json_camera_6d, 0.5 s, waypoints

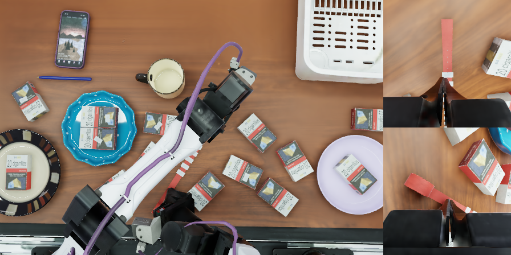R -57 169 816, -63 -33 71, -2 -90 -44, 0. L 59 -33 811, 23 -22 95, 83 55 -8, 0. Camera 844, -2 -8 -100
{"right": {"position": [-0.057, 0.169, 0.816], "rotation": [-0.779, 0.288, -0.557, -0.022, -0.900, -0.435], "gripper": 0.000}, "left": {"position": [0.059, -0.033, 0.811], "rotation": [0.500, -0.810, -0.307, 0.834, 0.546, -0.081], "gripper": 0.000}}

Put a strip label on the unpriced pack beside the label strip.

{"right": {"position": [-0.057, 0.169, 0.816], "rotation": [-0.777, 0.288, -0.559, -0.021, -0.900, -0.435], "gripper": 0.001}, "left": {"position": [0.066, -0.030, 0.799], "rotation": [0.484, -0.808, -0.335, 0.841, 0.535, -0.076], "gripper": 0.000}}
